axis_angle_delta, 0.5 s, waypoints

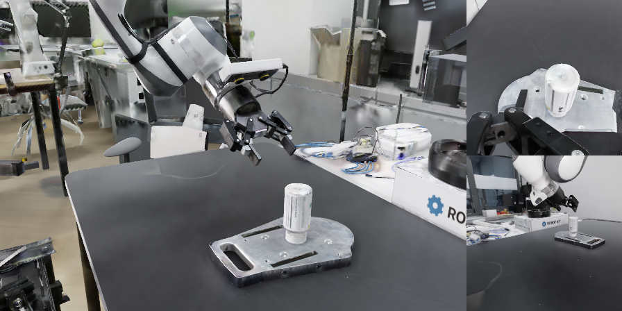R 591 91 171, 12 -82 -56, -99 -14 -1, 87. Camera 140 -528 438, 47 82 -33, 87 -50 0

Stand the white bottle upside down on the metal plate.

done
